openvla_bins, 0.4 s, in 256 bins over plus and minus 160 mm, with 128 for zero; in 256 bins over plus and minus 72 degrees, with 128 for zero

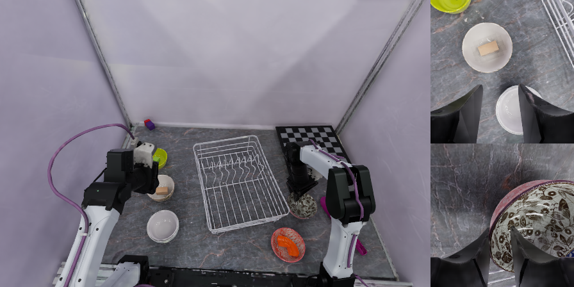R 338 220 916, 35 73 59, 28 52 -81, 23. L -219 127 748, 19 -9 98, 97 19 -17, 40. Camera 885, 0 -65 -76

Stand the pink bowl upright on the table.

117 102 114 126 110 118 77 128 128 128 128 128 128 120
